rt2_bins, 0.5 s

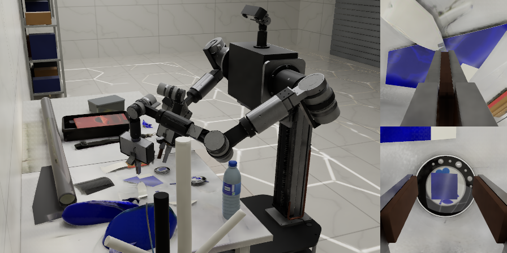R 470 5 67, 34 7 -94, 21 -98 0, 41. L 601 106 71, -8 -25 -97, 60 -79 15, 0. Camera 946 1676 849, -32 -88 -34, -94 34 0

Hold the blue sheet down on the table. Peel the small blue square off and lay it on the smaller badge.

0 128 129 129 128 128 128 116 128 128 128 128 128 128 255
